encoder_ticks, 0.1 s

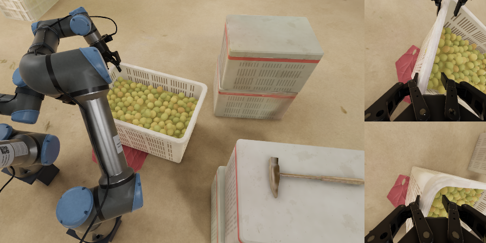R joints -50 -135 -56 -102 75 26, 568 200 278, -1 -47 -89, 50 -77 40, 56. L joints -78 -54 -157 -33 72 -17, 349 145 284, 50 -11 -86, 51 -77 39, 57. Camera 42 -585 1073, 48 32 -82, 56 -83 0
1478,512,1406,892,2896,2341,56,1165,1430,260,1670,2867,1853,57

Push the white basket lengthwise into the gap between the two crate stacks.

1480,510,1411,890,2896,2343,56,1195,1454,255,1643,2850,1882,56
